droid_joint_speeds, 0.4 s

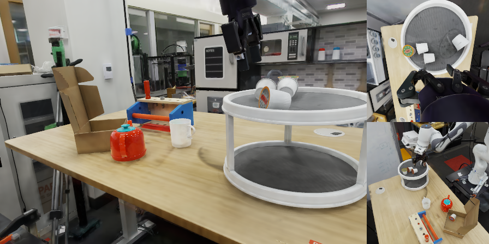R joints 1 1 -26 -121 -4 136 -108, 545 -263 263, 17 -15 -97, -98 8 -19, 69. Camera -15 -446 288, 80 54 -26, 54 -84 -6

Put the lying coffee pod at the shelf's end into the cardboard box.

[-0.02, 0.07, 0.01, 0.03, 0.05, 0.03, -0.14, 0.22]
